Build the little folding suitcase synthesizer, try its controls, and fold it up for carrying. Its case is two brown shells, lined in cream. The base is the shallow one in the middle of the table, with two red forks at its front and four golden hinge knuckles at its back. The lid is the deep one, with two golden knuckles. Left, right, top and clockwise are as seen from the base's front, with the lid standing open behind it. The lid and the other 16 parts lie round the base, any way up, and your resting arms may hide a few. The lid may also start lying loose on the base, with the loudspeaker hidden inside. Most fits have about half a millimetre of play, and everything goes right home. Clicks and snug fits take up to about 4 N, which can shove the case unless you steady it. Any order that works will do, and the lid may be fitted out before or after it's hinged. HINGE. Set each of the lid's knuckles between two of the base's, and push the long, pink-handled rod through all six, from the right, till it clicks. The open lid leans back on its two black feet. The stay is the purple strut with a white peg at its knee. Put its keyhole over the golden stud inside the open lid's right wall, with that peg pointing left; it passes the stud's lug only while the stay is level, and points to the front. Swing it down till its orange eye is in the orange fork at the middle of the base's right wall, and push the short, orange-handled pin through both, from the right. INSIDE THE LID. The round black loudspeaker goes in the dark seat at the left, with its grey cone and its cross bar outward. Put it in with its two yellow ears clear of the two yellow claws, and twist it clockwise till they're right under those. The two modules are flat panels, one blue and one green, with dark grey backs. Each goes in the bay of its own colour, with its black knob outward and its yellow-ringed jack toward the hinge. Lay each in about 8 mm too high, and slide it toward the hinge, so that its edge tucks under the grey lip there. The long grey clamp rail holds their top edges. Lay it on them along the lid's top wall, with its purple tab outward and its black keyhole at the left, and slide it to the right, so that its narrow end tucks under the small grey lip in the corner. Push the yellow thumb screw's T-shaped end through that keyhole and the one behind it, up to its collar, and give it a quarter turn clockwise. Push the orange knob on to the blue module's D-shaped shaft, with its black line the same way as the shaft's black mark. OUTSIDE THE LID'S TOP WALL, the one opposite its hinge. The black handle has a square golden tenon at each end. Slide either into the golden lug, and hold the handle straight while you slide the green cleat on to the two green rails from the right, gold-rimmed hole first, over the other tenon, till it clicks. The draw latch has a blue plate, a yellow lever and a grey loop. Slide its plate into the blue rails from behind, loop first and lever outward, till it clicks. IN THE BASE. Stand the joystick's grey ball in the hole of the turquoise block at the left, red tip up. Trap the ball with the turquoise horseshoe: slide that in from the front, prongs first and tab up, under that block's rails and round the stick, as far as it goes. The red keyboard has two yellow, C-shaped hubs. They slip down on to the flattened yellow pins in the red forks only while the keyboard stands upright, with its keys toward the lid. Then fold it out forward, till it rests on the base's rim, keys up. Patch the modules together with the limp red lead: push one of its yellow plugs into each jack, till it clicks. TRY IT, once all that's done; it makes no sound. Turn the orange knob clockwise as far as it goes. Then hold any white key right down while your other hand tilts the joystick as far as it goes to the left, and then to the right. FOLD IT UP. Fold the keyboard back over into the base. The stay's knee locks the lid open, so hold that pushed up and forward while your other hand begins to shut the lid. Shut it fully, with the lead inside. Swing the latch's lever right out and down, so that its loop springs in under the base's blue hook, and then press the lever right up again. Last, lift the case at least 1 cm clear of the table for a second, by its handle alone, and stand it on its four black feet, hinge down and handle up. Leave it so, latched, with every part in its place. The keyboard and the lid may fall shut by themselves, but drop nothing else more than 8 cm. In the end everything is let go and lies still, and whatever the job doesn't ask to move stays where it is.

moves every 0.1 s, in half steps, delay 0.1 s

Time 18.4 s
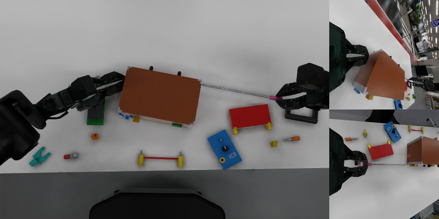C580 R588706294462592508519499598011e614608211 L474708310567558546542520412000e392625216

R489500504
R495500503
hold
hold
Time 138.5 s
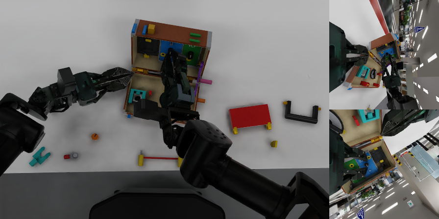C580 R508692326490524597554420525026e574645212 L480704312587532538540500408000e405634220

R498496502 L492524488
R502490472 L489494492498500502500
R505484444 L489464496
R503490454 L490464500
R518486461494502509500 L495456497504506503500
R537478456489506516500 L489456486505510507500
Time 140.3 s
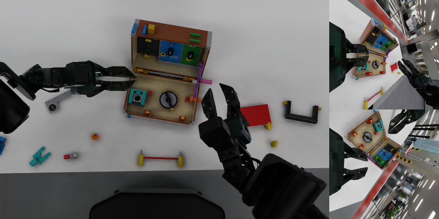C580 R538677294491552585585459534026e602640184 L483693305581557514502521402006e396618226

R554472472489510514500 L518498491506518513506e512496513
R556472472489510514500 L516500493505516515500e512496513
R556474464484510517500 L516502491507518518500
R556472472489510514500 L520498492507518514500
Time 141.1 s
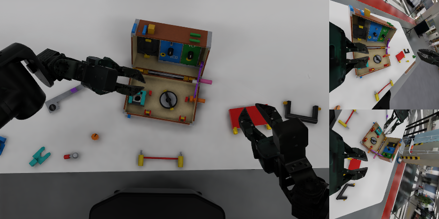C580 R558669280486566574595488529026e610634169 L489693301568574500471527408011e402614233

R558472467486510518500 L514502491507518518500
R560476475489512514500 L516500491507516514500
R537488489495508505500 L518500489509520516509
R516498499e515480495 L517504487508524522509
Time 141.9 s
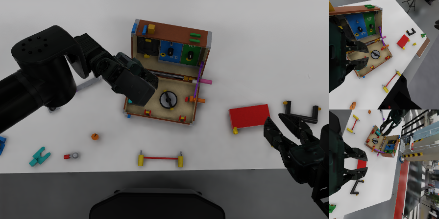C580 R567665274484570569597499524026e613629164 L496694296542591492436524427019e413607242

L521502486510526522500
L523502486509526524500
L521502488509526524500
L521502488510526522500e546494515
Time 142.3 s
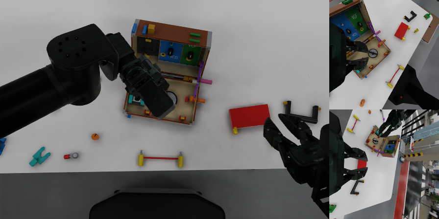C580 R567665274484570569597500524026e613629164 L501694293524597493419516443019e421604245

Re508490500 L516502491510524522500e543498510
Re508490500 L518502489507520518500
L516502491506516513500
L509502494506514513500
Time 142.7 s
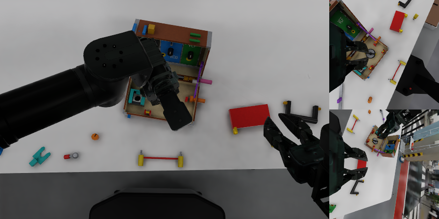C580 R567665274484570569597499524026e614628164 L504695291510599496410507457019e430603248

L509502494506516513500
L511502494507516514500
L507502495506512511500
L505502497501506506500
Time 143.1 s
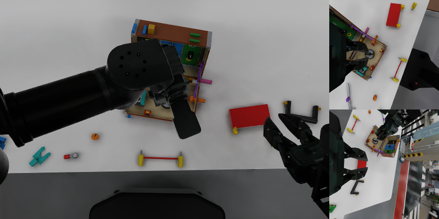C580 R567665274484570569597499524026e614628164 L506695290501600500406501466019e435602249

hold
L496502501
hold
hold
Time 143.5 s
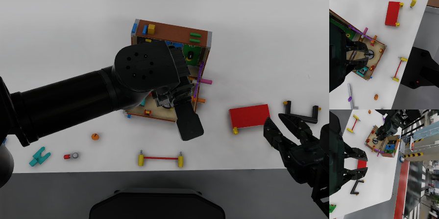C580 R567665274484570569597499524026e614628164 L507695290500600499405500467019e436602249

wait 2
L502518502500494500500
L503532505500492498500
L504538503498492498500
L502532502498494500500
L504526503500494500500
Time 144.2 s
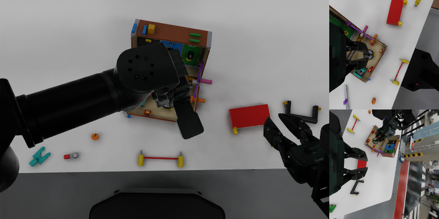C580 R567665274484570569597499524026e614628164 L507701291501600499407500462019e438604248

L504520499
L502518498
L502518500e505524493
L500518498e505526493
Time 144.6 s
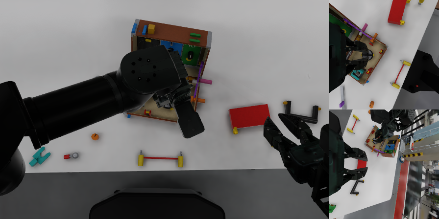C580 R567665274484570569597499524026e614628164 L506704292500600500408500461019e439607248

L505518493
L502512498
L504506499498500500480
L504502499500500500480
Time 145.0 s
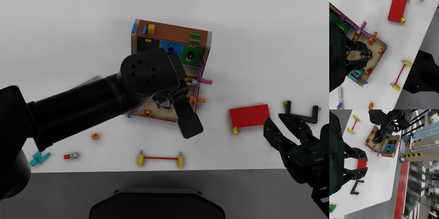C580 R567665274484570569597499524026e614628164 L507706291500600499408500461016e440609247

L502502498500500500487
L502502498500500500494
L502502498500500500494
L500502498500500500494
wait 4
R478516508505490503493 L500480500
R454534517513482507493 L500458500
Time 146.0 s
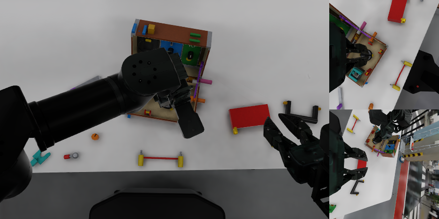C580 R567665275483569570597499525025e614628163 L507706291500600499408500461007e440609247

R443540511510482510495 L501446506
R439544508510480510490 L497446514509498498494
R442546515513480509492 L493450515515498497494
R445548508509482508494 L491454513515500497494
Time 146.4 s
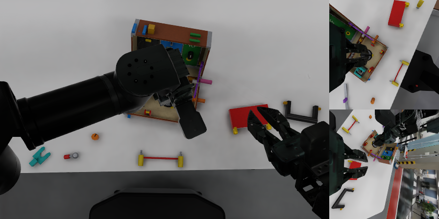C580 R554673280467559574592501540014e611631160 L506696292501600504408502460007e434606248

R447548510509482508492 L491472515519500496494
R446548514511480508493 L488488520524498494494e455510489
R451544513511482508500 L486498511522498494494e460516488
R450544515511482506495 L488502508520498492494
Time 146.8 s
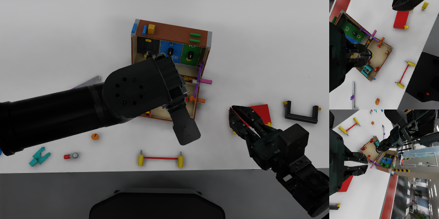C580 R545680283455552573586502551004e610632161 L504693296503598517409510460007e427605247

R446546518513480509500 L487500512524498494494
R450542517511482508500 L486502509521498496494
R451544519511484508500 L488504508520500494494
R447542522513482509500 L483502513524498494494
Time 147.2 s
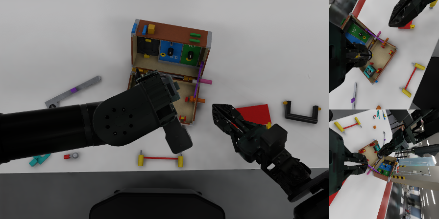C580 R533689287441541570577501564000e605638165 L502692299508593535410523462007e420607244

R451544519511484506500 L484502511521496496494
R471548515507490504500 L486504509524498494494
R482556509504494503500 L480502517530498492494
R493554505 L475508513532496492494
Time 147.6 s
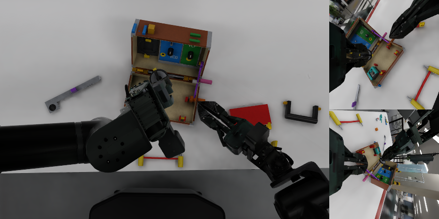C580 R526699289434534567571499571000e598644170 L499691304512583554413534466007e416611241

R497544504 L477508514532496492494
R500534502 L479510512532498494494
R498530502 L475510515532496494494
R500526498 L475510515530496494494e494546470
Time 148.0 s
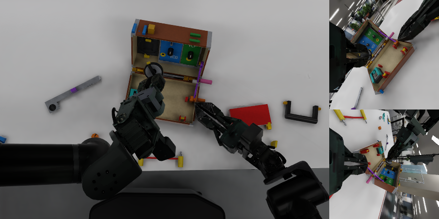C580 R526703290433533567571499571000e595647171 L496691308514568572415546473007e413617238

R503524495 L472510517532496494494e496548469
R504524493 L471510521532494492494
R504524493 L473514521532494492494
R504524493 L486518528519496496494
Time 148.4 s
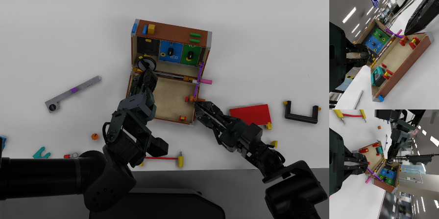C580 R525703291433531567571499571000e594648172 L491691313516547587419557484007e413625233

R504524493 L494524529506498499494
R504524491 L501508535506500499494
R504524491 L500504520
R504524491 L501506516
